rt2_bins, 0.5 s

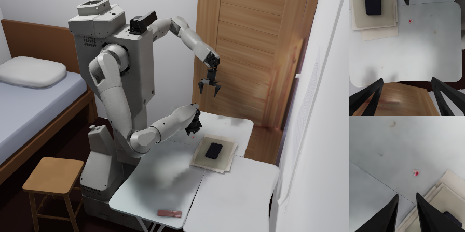R 387 44 69, -14 26 -96, 78 63 5, 34. L 415 302 209, -2 -35 -94, -100 7 0, 89. Camera 860 -1506 1301, -29 77 -56, 94 35 0

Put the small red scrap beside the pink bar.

0 123 164 107 78 103 154 156 110 172 146 128 128 128 0
